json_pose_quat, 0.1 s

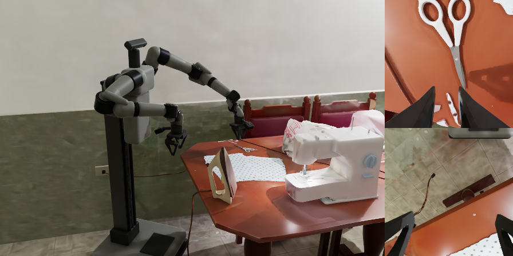R 294 -184 122, -2 0 -100, 0 100 0, 89. L 517 249 53, 10 -4 -99, -65 -76 -3, 26. Camera 905 -1661 818, -32 88 -34, 94 34 0
{"right": {"position": [0.294, -0.184, 0.122], "rotation": [0.010, 0.000, -1.000, 0.000], "gripper": 0.089}, "left": {"position": [0.517, 0.249, 0.053], "rotation": [0.002, 0.935, -0.350, 0.056], "gripper": 0.026}}

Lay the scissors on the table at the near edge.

{"left": {"position": [0.518, 0.240, 0.049], "rotation": [0.009, 0.959, -0.274, 0.064], "gripper": 0.027}}
